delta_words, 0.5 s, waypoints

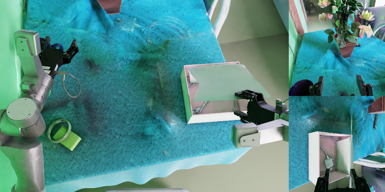R 258 647 247, -39 72 58, -6 -65 76, 46. L -240 602 419, 12 26 96, 99 2 -13, 70. Camera 860, 0 92 39, 100 0 0

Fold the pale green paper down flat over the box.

R right 1 down 76 near 31 tipaway 0 open 1
